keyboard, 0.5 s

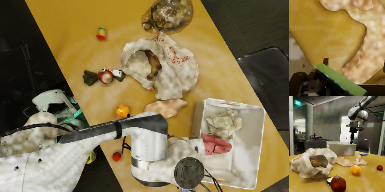R 113 692 -136, 3 100 3, -81 1 59, 85. Camera 886, 1 100 7, 100 -1 0

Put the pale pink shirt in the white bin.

> a58 f31 w23 k2 q14 j2
